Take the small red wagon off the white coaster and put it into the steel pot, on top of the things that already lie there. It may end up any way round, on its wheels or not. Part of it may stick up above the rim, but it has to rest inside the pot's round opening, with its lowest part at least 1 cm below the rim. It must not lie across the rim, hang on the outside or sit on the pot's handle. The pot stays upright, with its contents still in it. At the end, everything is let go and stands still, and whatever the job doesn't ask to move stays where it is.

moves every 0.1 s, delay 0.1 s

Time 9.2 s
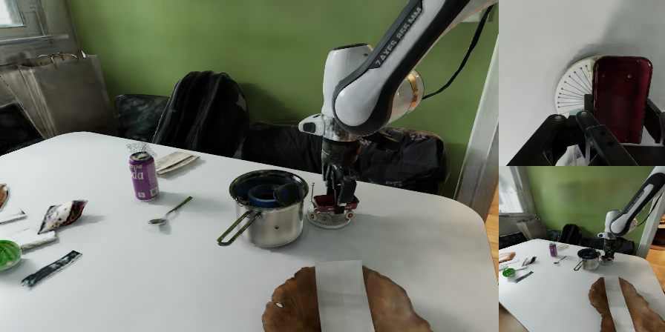C526 R547608411500600500513500401050e606463347

R517440501
R517428497
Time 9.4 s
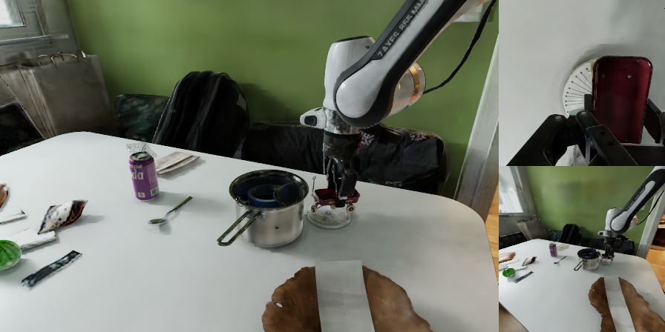C526 R548603413500600501512501401050e608461346

R507423491
R498423486498497500490
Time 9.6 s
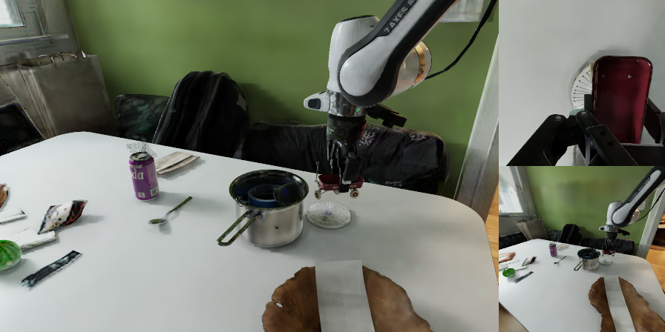C526 R550594415500600501511501401050e611456343

R482440482498497500490
R470457480498497501490
